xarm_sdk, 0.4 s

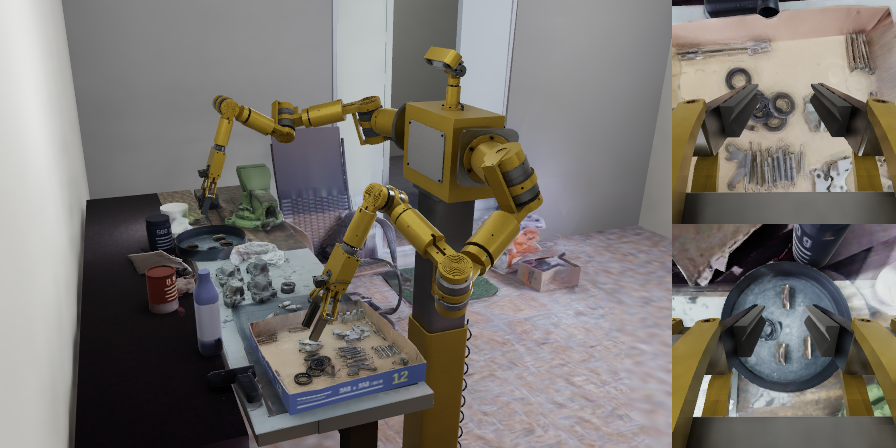R 667 -471 156, 31 0 -95, 1 -100 0, 43. L 534 381 92, 44 -2 -90, -4 -100 0, 55. Camera 936 1678 869, -32 -88 -34, -94 34 0
right.set_servo_cartesian([667.0, -470.7, 155.6, 179.8, -18.2, 0.6])
right.set_gripper_position(398)
left.set_servo_cartesian([534.1, 381.2, 92.3, 179.7, -26.0, -2.3])
left.set_gripper_position(517)

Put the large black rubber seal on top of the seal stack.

right.set_servo_cartesian([667.1, -470.6, 155.7, 179.8, -18.2, 0.5])
right.set_gripper_position(411)
left.set_servo_cartesian([549.7, 461.5, 83.7, 180.0, -25.5, 0.0])
left.set_gripper_position(523)
